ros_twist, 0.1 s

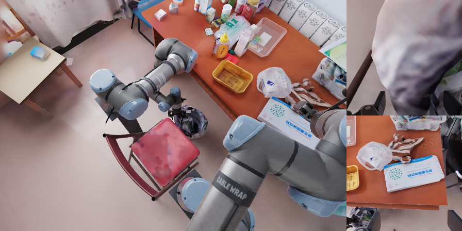R 371 -362 1219, 50 3 -87, 1 -100 -3, 88. L 323 155 221, -17 -31 -93, 67 -73 12, 77. Camera -61 -237 1779, 23 27 -94, 76 -65 0

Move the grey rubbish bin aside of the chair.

right_twist: {linear: {x: 0.000, y: 0.000, z: 0.000}, angular: {x: 0.00, y: 0.00, z: 0.00}}
right_gripper: {position: 0.088}
left_twist: {linear: {x: -0.003, y: -0.004, z: -0.001}, angular: {x: 0.00, y: 0.00, z: 0.00}}
left_gripper: {position: 0.036}
